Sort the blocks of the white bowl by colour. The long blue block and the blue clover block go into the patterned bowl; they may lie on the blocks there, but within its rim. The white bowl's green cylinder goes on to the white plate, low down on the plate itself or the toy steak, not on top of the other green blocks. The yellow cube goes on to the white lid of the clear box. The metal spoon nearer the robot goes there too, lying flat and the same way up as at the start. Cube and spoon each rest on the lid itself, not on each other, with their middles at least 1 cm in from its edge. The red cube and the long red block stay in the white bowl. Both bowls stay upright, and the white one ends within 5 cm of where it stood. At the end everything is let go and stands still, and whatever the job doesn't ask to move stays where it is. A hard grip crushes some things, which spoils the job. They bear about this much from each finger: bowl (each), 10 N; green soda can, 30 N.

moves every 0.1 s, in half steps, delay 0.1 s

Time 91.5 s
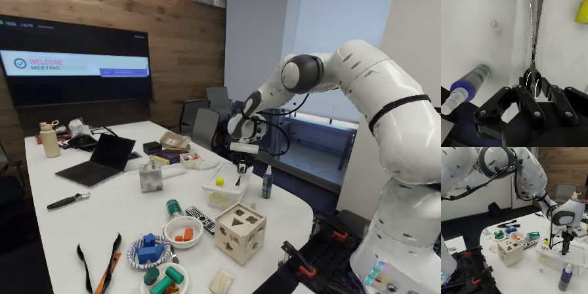C520 R532633509498600501403498525037e570504414

R477510512496506495490
R480508508496506495490
R484508502498506496490
R488510496498506496490
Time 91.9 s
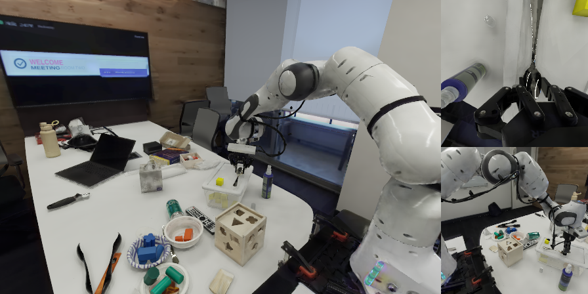C520 R530635511498600501403498525037e569508415

R491508493498504496490
R491504493498504496490
R491498493498504496490
R491494493498504496490
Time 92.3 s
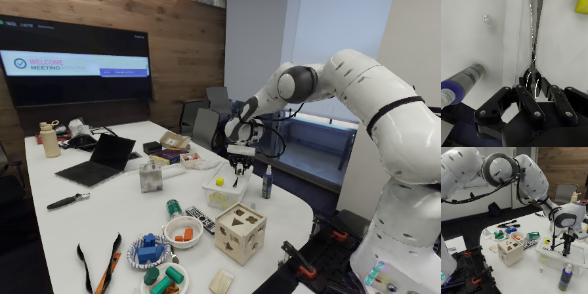C520 R530637511498600500403498525037e569510416

R491494493498504496490
R491492493498504496490
R492494492
R495496493
